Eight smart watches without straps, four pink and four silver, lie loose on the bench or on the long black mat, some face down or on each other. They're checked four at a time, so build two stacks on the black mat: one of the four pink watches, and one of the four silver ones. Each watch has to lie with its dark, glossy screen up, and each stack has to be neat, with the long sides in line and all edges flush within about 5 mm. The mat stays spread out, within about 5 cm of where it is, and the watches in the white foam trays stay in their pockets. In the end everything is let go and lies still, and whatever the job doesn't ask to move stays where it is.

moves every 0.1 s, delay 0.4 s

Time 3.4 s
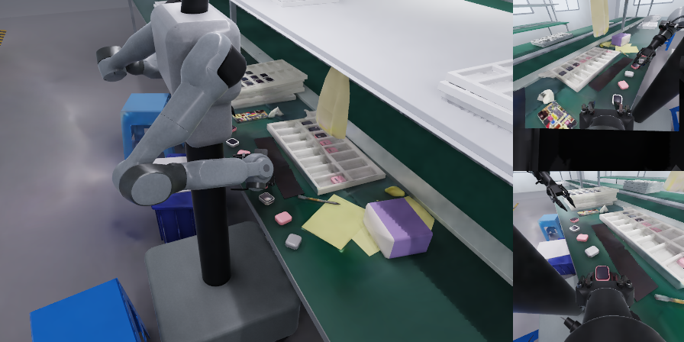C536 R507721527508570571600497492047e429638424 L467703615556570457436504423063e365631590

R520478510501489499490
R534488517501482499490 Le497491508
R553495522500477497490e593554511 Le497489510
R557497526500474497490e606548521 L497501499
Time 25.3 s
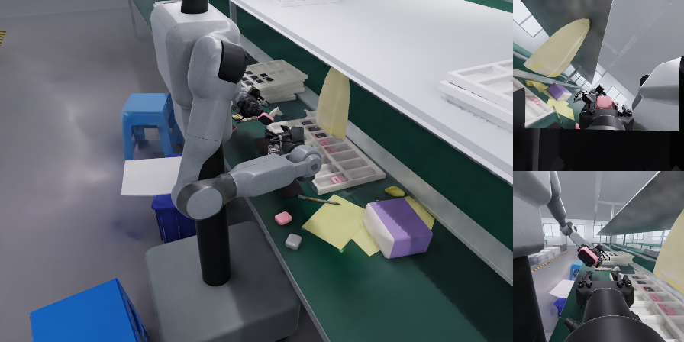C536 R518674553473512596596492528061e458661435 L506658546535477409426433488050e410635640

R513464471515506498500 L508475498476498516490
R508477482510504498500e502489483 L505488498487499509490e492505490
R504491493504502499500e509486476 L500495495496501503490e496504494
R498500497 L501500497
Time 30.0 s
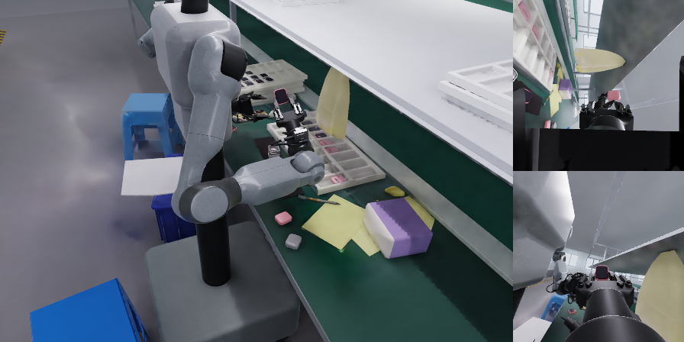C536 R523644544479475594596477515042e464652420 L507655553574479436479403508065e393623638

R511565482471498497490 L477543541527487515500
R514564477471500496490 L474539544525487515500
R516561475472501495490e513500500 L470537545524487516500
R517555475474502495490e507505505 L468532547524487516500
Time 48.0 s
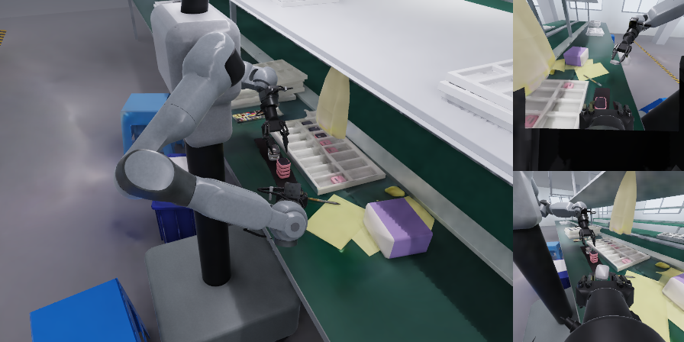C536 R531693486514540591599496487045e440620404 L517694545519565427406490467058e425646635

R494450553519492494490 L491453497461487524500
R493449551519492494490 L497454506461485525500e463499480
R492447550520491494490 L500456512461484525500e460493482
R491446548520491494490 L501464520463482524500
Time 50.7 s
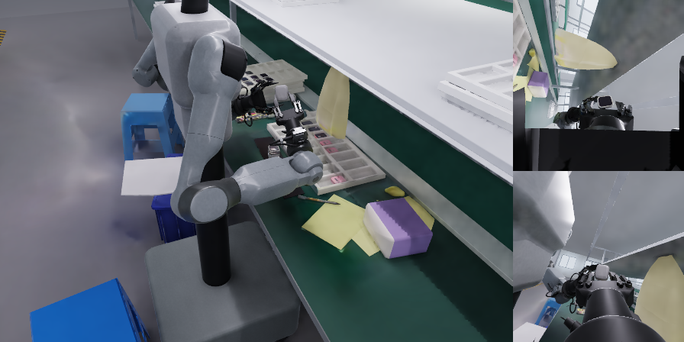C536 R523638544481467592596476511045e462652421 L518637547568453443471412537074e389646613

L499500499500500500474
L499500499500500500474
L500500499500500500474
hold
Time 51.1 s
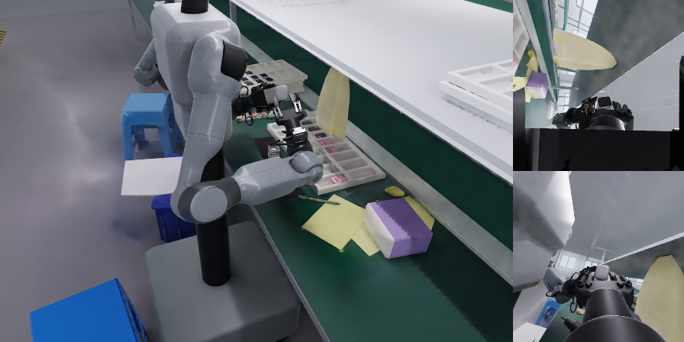C536 R523638544481467592596476511045e462652421 L519636547568453444470412537052e390646614

hold
R500500500500500500517
R500500500500500500517
R500501500500500500514
R500501500500500500505
hold
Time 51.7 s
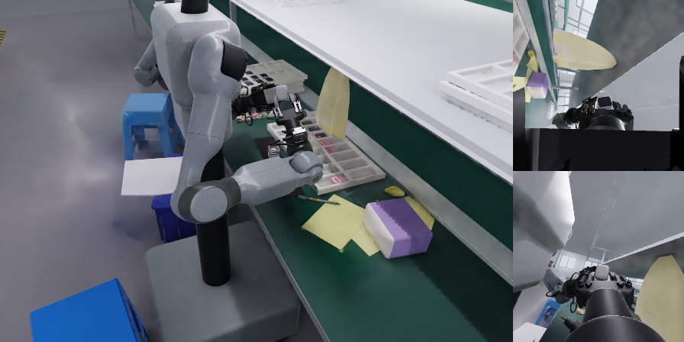C536 R523638544481467592596476511045e462652421 L519636547568453444470412537052e390646614

hold
hold
hold
R500501499
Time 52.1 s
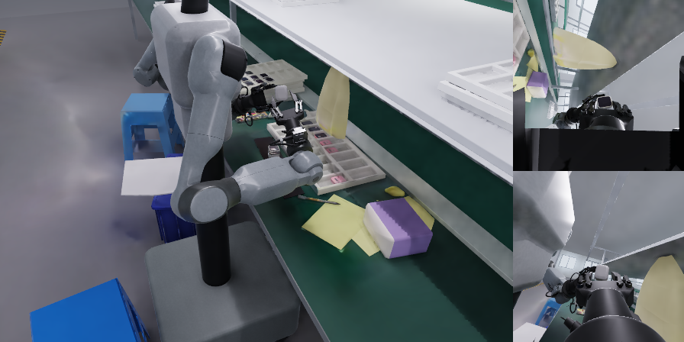C536 R523638544481467592596476511060e462652420 L519636546568454444471412537052e390646614

R505508479
R510514459 Le504496510
R518522447498500502500 L496508497506502502490e504490519
R521522443 L491517492513504503490
R522519451 L485536489525506505490
R520515459498502499500e517478477 L479552487535508507490
R511508476e514481481 L477559496541508507490
R503508490497499500500 L476559502542507505490
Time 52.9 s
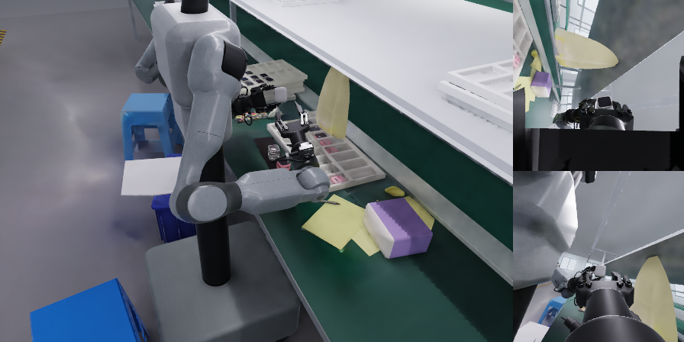C536 R527642527481464591597476511060e463647415 L518638545568458440473409532052e391643619

R499503497 L477558513543504504490
L478556519543502503490e497467518
L480550529544501501490e496472512
L483546536544499500490
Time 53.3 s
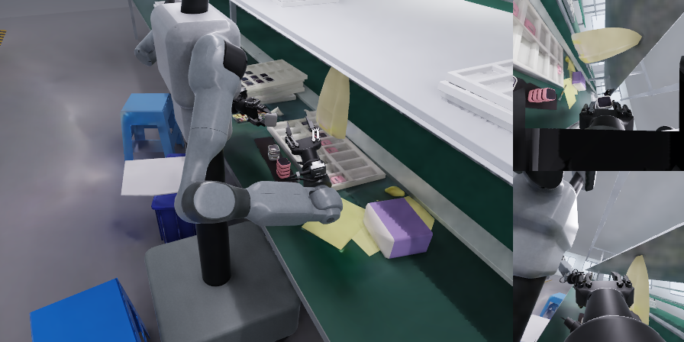C536 R534647514482466592596475510060e467641409 L510661541562504422484403482052e390629632

L487538544544497497490
L487531547544497495490
L489519541537497495490
Re502496496 L492511531528496495490e486513482
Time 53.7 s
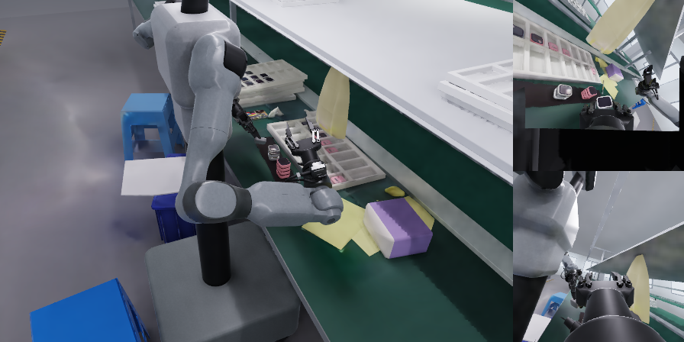C536 R533647513482466592596476510060e468641408 L501686550560555442486436425052e389617639

Re503496496 L495506515515498497490e489509487
L495505502504499500490
L498502501
L498502499
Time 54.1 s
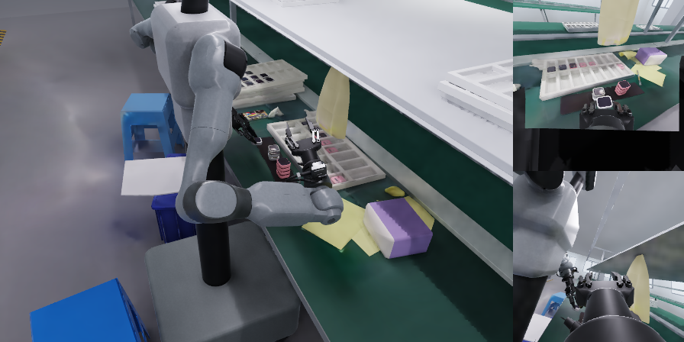C536 R533647513481466592596475511060e468640408 L498698570567573488489494401052e386616637

L498501499
L498501499
hold
hold
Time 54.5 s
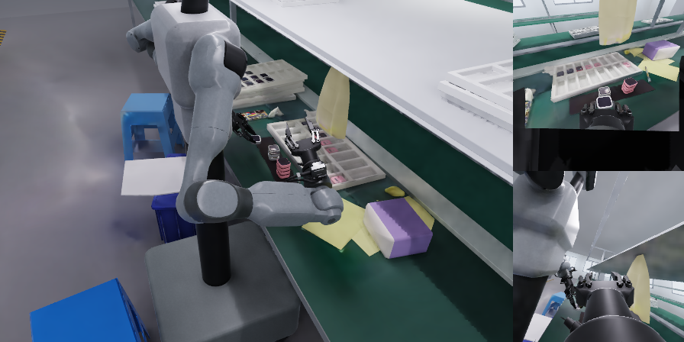C536 R533647513481467592596476511060e469640407 L497700572569573495490503401052e384619634

hold
hold
L507501500
L513502499
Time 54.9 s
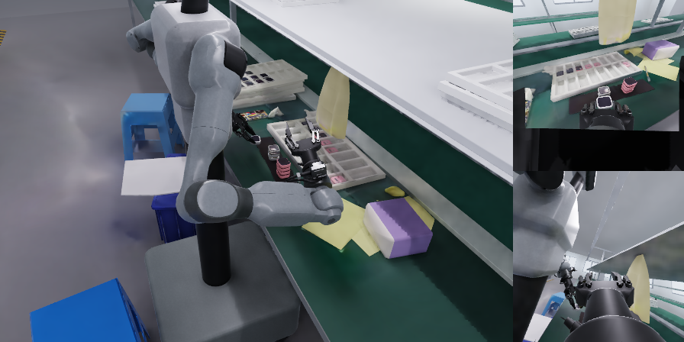C536 R533647513481467592596476511060e469639407 L497700572568573495490503401052e384620634

L529504498499499499490
L540506497
L541506498
L536506498500499499490
L521508499
L509508499e514505507
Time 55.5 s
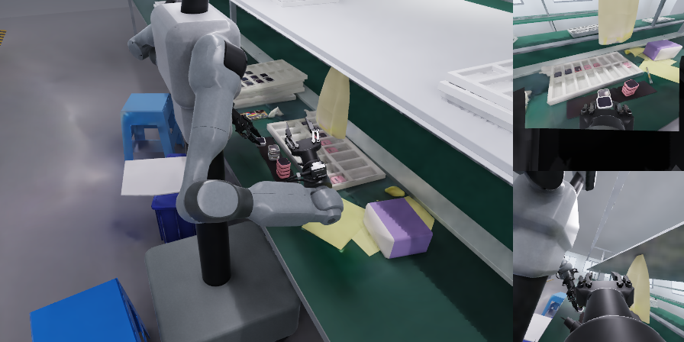C536 R533647513481467592596476511060e469639407 L504702571568573495491502400052e386627630

L502506499e513498513
L501503501
hold
hold
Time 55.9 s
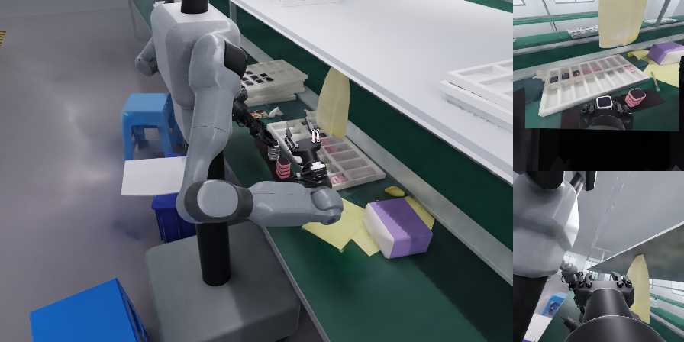C536 R533647513481467592596476511060e469639407 L516705570569573496492502400052e392640624

hold
hold
L501500500500500500517
L501500500500500500517
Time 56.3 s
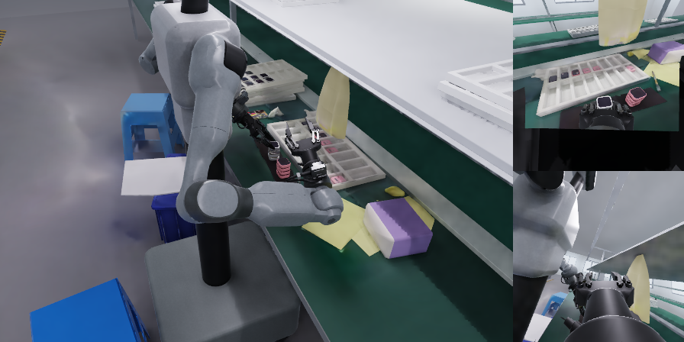C536 R533647513481467592596476511060e469639407 L516706570569572496492502400052e394639627

L500500499500500500514
hold
hold
hold
hold
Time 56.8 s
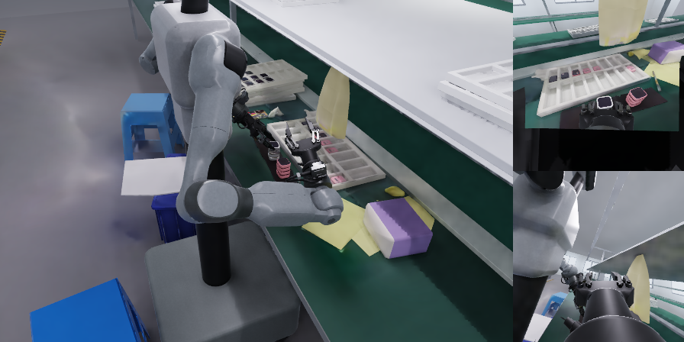C536 R533647513481467592596476511060e469639407 L516706570569572496492502400066e394639627

L499497500
L497495500
L478478502e494472521
L462463504e488449533
L451460499
L447464498
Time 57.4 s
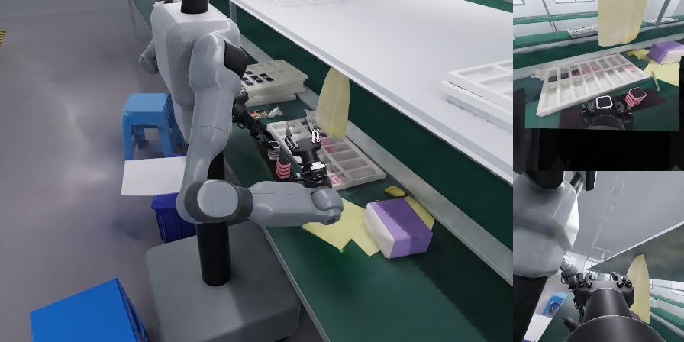C536 R533647513481466592596476511060e469639407 L516705570569572496492502400068e394637628

Re500500500 L468480499e502454522
Re500500500 L490494497e506486509
Re500500500 Le507498505
hold
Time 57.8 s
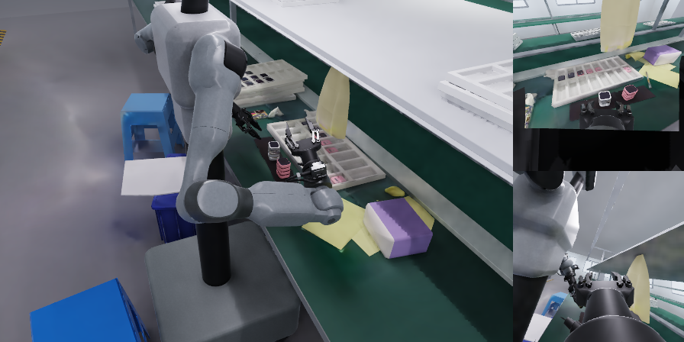C536 R533647513481466592596476511060e469639407 L500693572569572497492503400068e390620639

hold
hold
hold
hold
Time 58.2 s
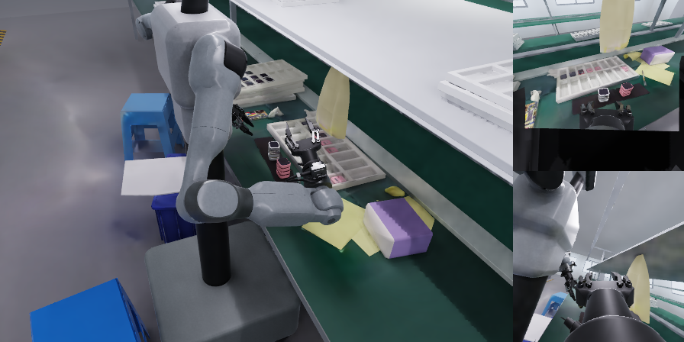C536 R533647513481466592596476511060e469639407 L494690571569573496492502400068e392610644

hold
hold
hold
hold
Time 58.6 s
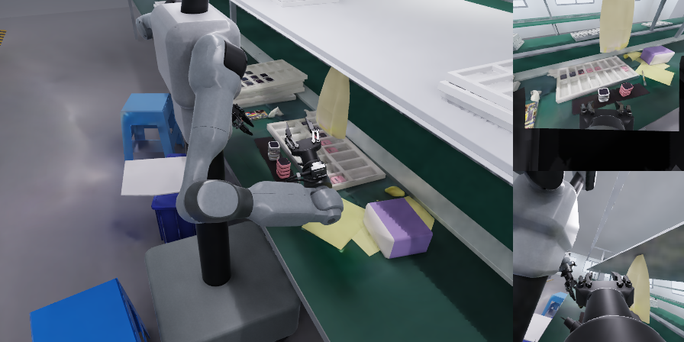C536 R533647513481466592596476511060e469639407 L494690571569573496492502400068e392610644

hold
hold
hold
hold
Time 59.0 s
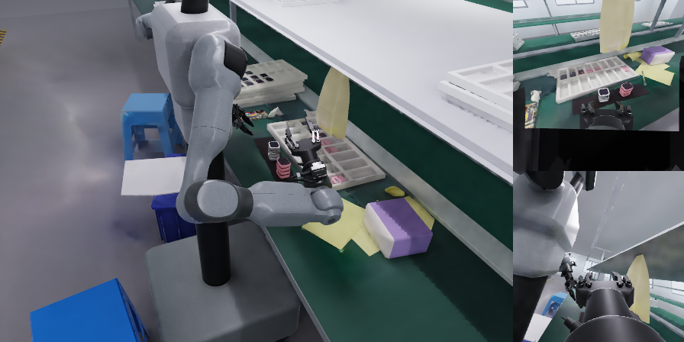C536 R533647513481466592596476511060e469639407 L495689571569572496492502400068e392610645

hold
hold
hold
hold
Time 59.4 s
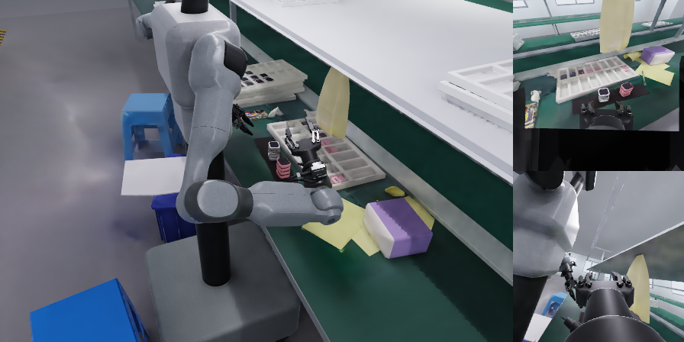C536 R533647513481466592596476511060e469639407 L495689571569572496492502400068e392610645

done
